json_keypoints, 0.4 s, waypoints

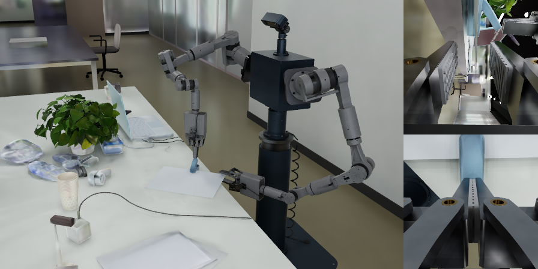R 341 -42 81, 0 -1 -100, 78 -63 0, 0. L 252 73 10, 53 -85 1, 3 3 100, 28. Camera 940 1676 840, -32 -88 -34, -94 34 0
{"right": {"points": [340.6, -40.8, 201.0, 332.7, -35.4, 80.9, 348.3, -47.9, 81.0]}, "left": {"points": [189.3, 175.2, 8.4, 253.1, 74.0, 33.7, 251.8, 72.5, -14.0]}}

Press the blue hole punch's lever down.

{"right": {"points": [332.7, -49.5, 178.6, 324.6, -44.1, 58.6, 340.3, -56.5, 58.6]}, "left": {"points": [189.5, 174.4, 12.0, 253.3, 73.4, 39.1, 252.0, 71.4, -10.4]}}
